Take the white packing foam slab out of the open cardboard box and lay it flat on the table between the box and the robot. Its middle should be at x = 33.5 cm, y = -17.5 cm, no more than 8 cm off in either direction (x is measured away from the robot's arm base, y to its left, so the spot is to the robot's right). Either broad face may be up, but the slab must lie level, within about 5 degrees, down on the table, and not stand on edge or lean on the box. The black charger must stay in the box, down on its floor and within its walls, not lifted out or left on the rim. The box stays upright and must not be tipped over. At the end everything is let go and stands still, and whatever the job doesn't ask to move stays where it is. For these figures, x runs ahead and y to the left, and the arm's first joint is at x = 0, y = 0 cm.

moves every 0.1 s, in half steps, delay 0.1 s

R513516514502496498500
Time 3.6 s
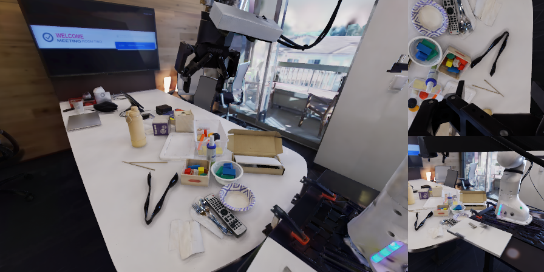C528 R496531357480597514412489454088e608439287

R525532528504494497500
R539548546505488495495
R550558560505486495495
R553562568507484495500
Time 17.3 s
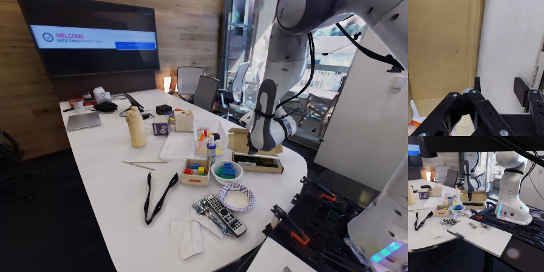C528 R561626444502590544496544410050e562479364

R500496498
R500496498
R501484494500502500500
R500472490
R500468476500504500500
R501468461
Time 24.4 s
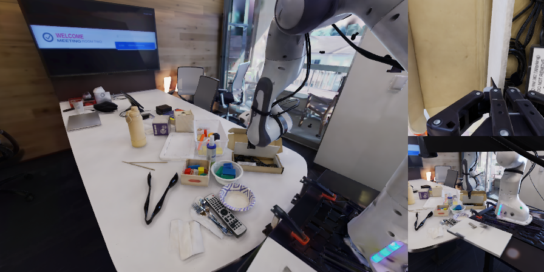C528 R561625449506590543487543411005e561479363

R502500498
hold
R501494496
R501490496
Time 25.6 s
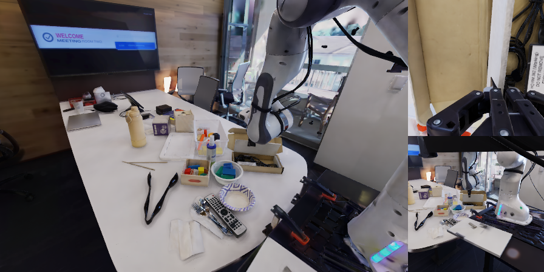C528 R561620448507590544486544411005e560476361

R502492489
R502492489
R502492491
R501492494
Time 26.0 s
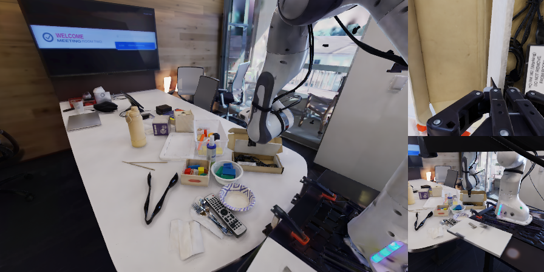C528 R561620447507590543486544411005e560475360

R500494498
hold
hold
hold
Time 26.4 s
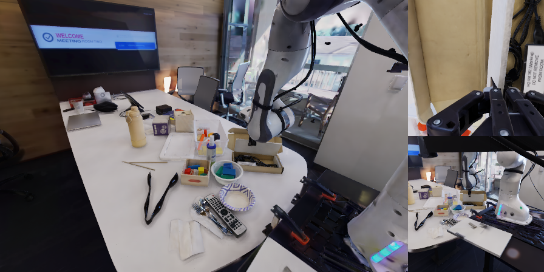C528 R561619447507590543485543411005e561473360

hold
hold
hold
hold
hold
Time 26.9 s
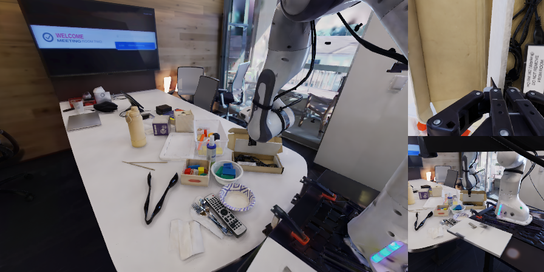C528 R561619447507590543486543411005e561473359

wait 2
R499490494494496499495
R499478486485492497495
R501460469473486497495
R503440459463482497495
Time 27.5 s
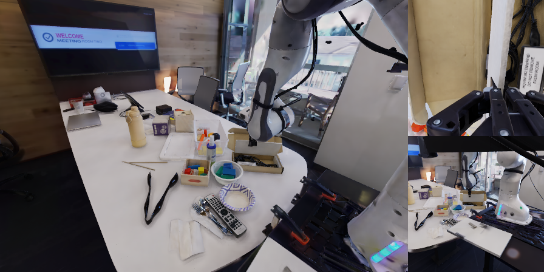C528 R562619445508592539489540409005e563471359

R508432446457480498495
R513430437455480498495
R516442422455480498495
R518458411455478498495
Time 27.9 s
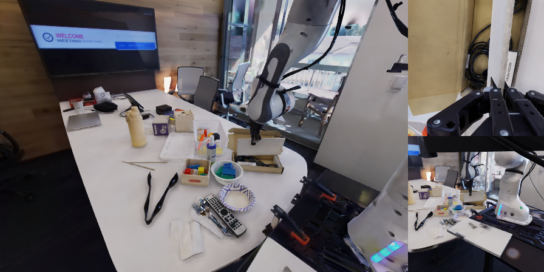C528 R563612437508598518499518402005e575461357

R519478401455478498495
R520492397455478498495
R513498426469486499495
R511508429470488501495
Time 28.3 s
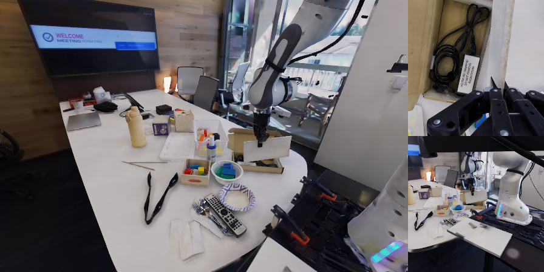C528 R567608423511599496511495401005e583456354

R512514423467488500495
R509514435472490501495
R509522435470490501495
R510532431467488500495
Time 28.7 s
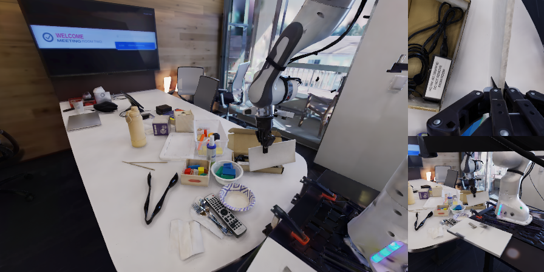C528 R570610412515597481519479404005e585455354

R506532444472492501495
R506548444470490501495
R506558444465490500495
R502556457470492501495
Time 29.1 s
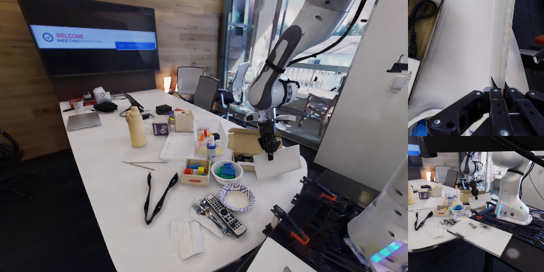C528 R573613401519593468525464410005e585457356

R499568462469492499495
R499576462465490500495
R497572470469492499495
R494576479471492499495
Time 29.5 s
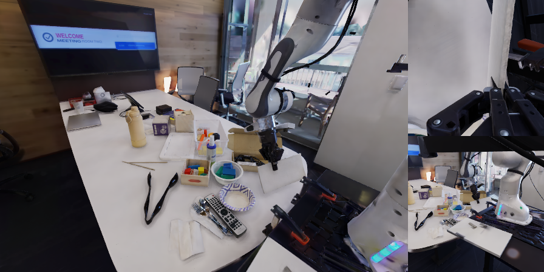C528 R575620392523586455530449419005e583463362

R495576483473492499495
R493568495480496500495
R492560503488498500495
R492546512
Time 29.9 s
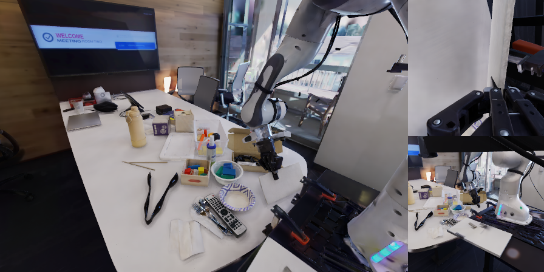C528 R576628388527579446533439428005e581471368

R492534514
R492524514
R494520511
R494518511500502502521
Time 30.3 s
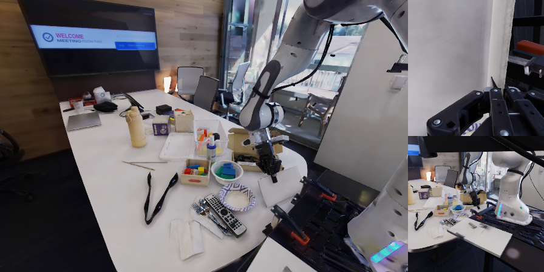C528 R575631388527579445533438429005e580475371

R494518511500502502521
R494520511500502502540
R494522511500502502529
R488534523498502502519
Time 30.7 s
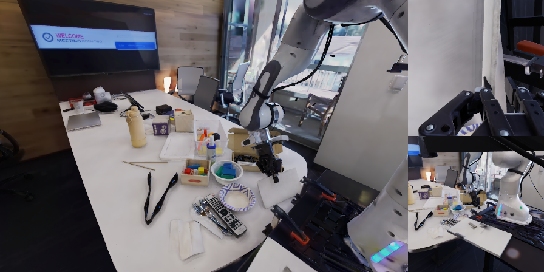C528 R575631388527579445533438429031e580476371

R483546531498502502510
R481556538
R479560538
R480560536
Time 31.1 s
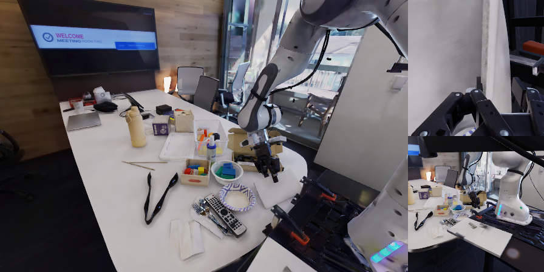C528 R574635391527579445534439429045e579479373

R482556536
R483550531
R483544530
R485536527
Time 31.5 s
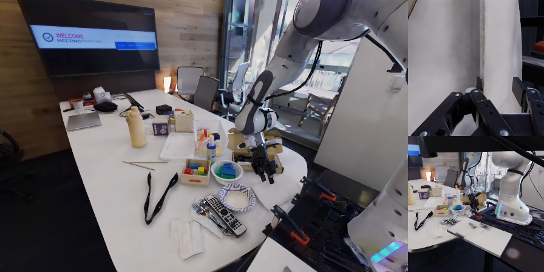C528 R572640395527579445534438429046e578485375

R485528527
R483520528
R483516528
R486506523
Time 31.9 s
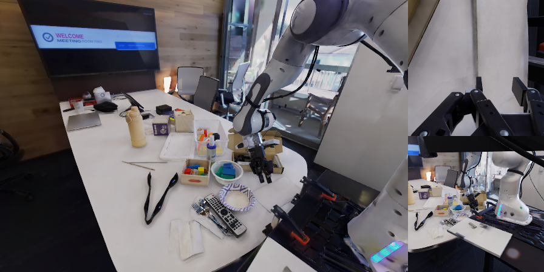C528 R571641398527579444534438429046e578487377

R489498518
R493476518505502503500
R497454517507502505500
R508418519516502509517
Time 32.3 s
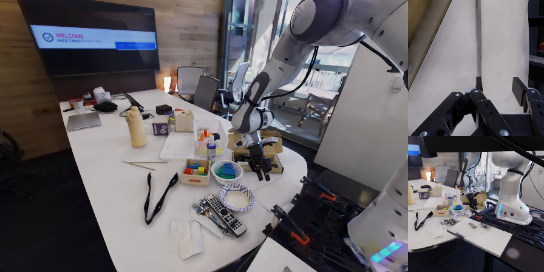C528 R570640401527579445534439429046e578486376

R517390515523502512517
R526372511529502515536
R532366506536502518526
R535366502538502519526
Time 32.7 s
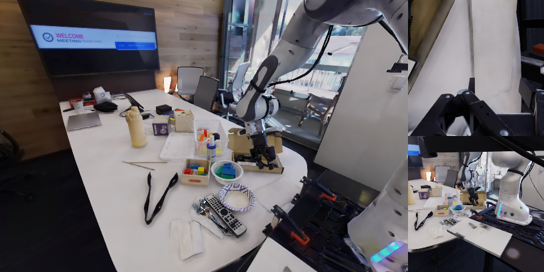C528 R572626405523585452536447423065e582474370

R536368497540502521520
R533386494536502518511
R529402493533500516500
R517440491525500512500
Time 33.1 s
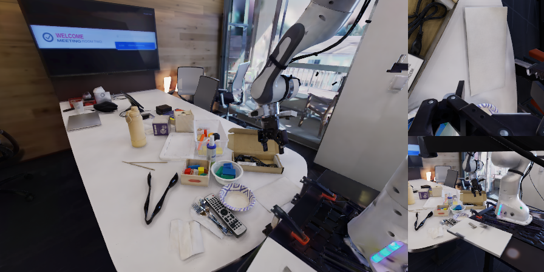C528 R578607407516593467539463416089e590456356

R505470493516500507500
R497492494509502506500
R492504501507502505500
R493508505507502505500
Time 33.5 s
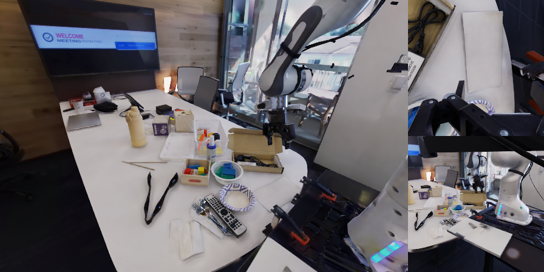C528 R580601405514595472541469414089e593450348

R494506509507502505500
R495504507505502503500
R497502505
hold
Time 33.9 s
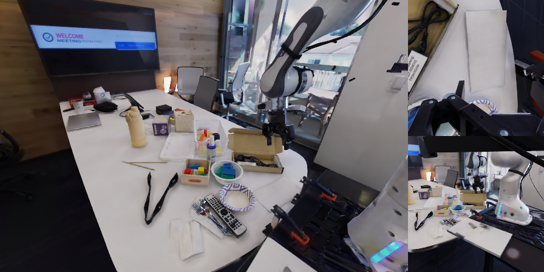C528 R579602406512596474541472413089e593449348

hold
hold
hold
hold
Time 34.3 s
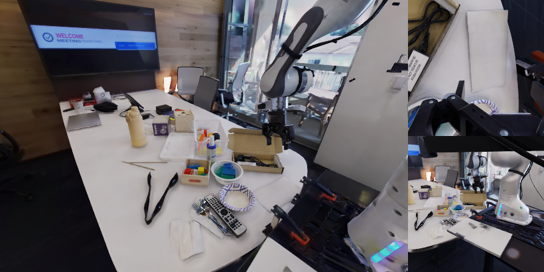C528 R579602406512596475541472413089e593449348

hold
hold
hold
hold
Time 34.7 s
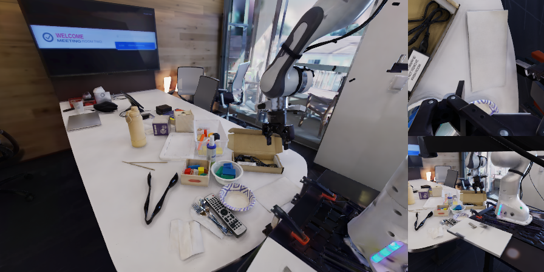C528 R579602406512596475541472413089e593449348

hold
hold
hold
hold
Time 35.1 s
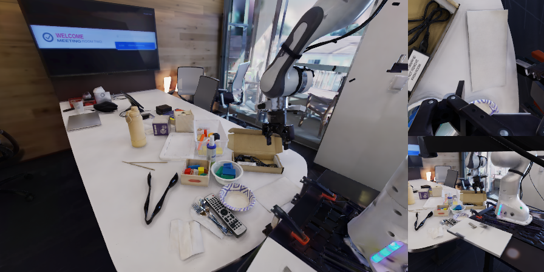C528 R579602406512596475541472413089e593449348

hold
hold
hold
hold
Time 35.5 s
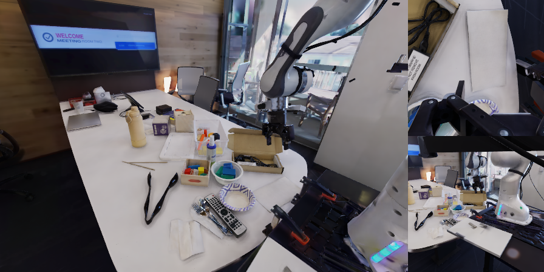C528 R579602406512596475541472413089e593449348

done
